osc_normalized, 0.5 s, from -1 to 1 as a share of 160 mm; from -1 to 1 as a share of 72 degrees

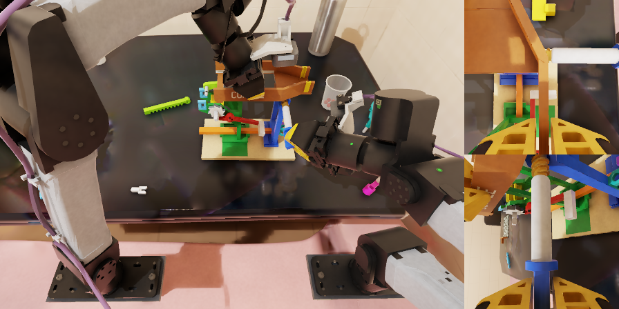R 219 -111 167, 59 68 -43, 0 -53 -85, 10. L 313 -48 205, -1 -50 -87, -100 1 0, 6. Camera -81 11 547, 57 -1 -82, -1 -100 0

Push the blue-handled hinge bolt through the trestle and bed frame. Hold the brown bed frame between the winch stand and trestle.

[0.027, 0.005, -0.033, 0.042, 0.013, 0.003, 1.00, 0.005, 0.002, -0.002, 0.002, -0.001, 0.002, 1.00]
